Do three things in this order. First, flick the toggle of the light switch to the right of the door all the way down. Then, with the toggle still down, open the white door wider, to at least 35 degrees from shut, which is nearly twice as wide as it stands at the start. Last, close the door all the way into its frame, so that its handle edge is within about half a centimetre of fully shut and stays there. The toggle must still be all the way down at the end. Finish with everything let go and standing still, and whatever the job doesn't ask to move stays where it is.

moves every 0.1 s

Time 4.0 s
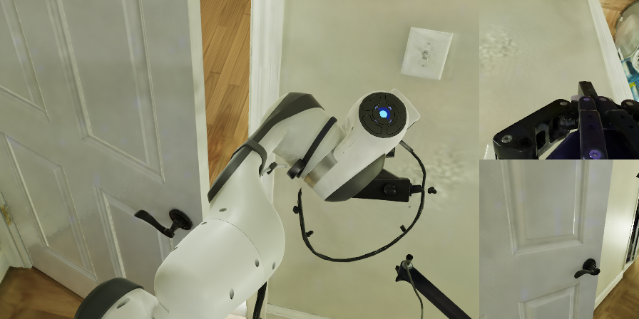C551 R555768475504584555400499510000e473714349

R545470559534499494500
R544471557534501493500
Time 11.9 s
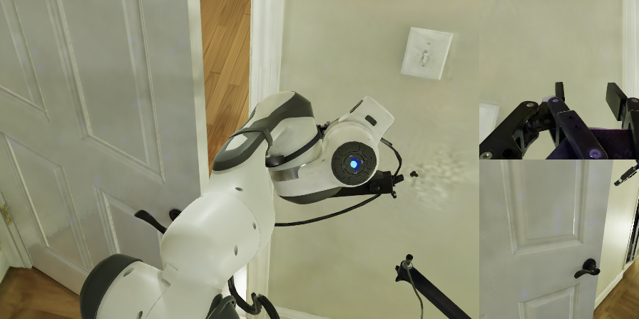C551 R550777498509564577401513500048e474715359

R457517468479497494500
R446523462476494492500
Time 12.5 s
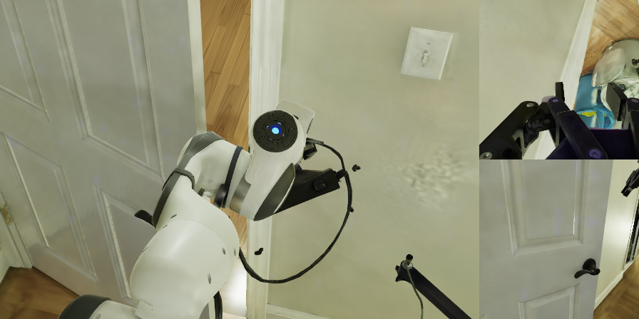C551 R518793483509587548408526471048e467713345

R441526458486486484500
R440527463490485483500
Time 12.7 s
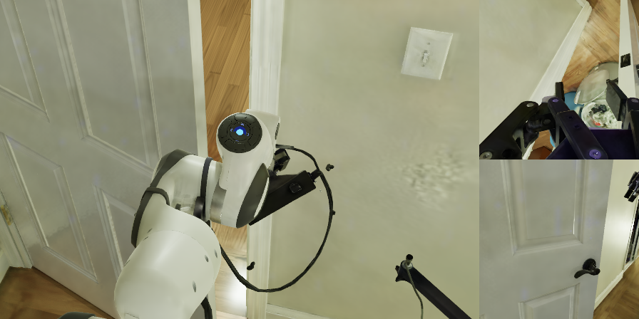C551 R507798477512590541415531458048e465714341

R439528468492484482500
R437530476496484483500
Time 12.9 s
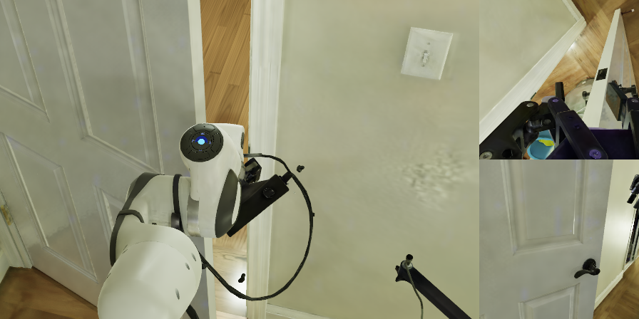C551 R496805472517592536424535446048e462714337

R436531485498484483500
R435532498502484485500
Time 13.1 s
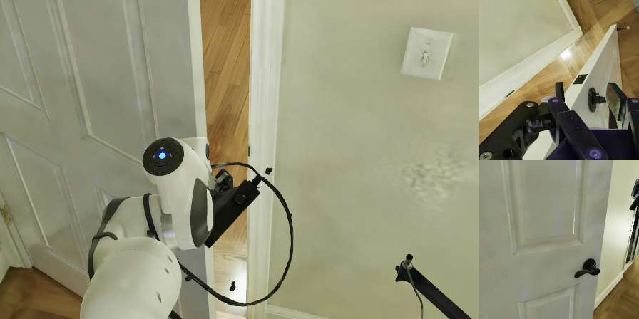C551 R485811468522591535434540436048e459715335

R433533508503484486500
R433535520505487490500
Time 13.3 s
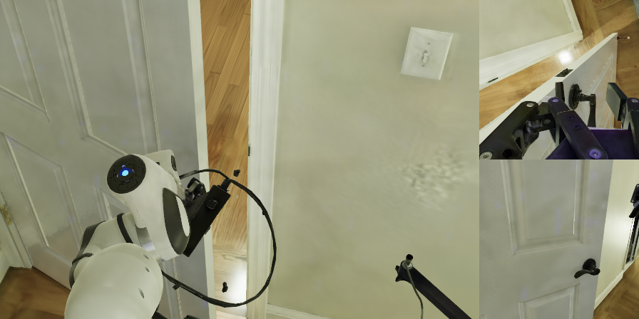C551 R474817468527589537446545429048e457715336

R433537530505489493500
R435538542504495498500
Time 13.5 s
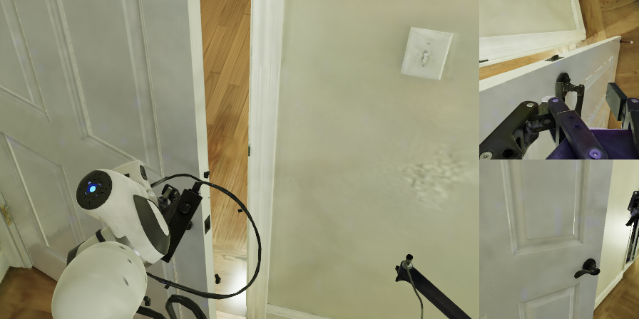C551 R463823469530587539455549426048e455714340

R436540551504500502500
R442534557504503505500
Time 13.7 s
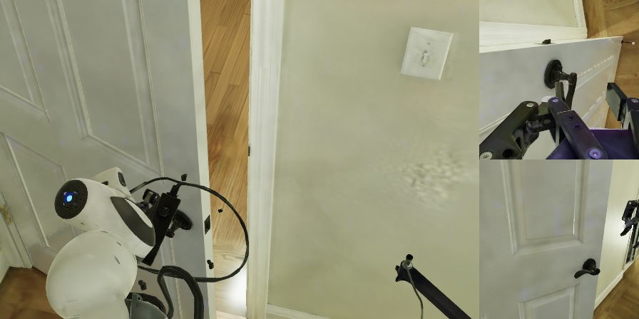C551 R455830472532586541459551424048e454714348

R448530560503504508500
R461522554502505508500
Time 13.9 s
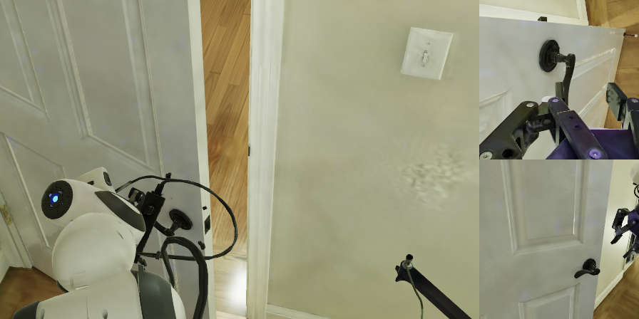C551 R447835477530586542460551424048e456714358

R472515547502506507500
R483507538503506506500
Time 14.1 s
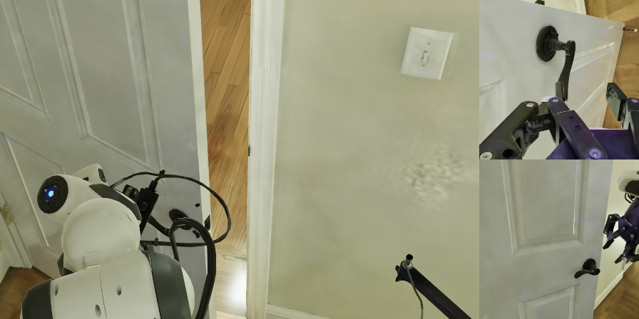C551 R444838481529586541459550424048e458715365

R490501530503506506500
R494497524503506505500
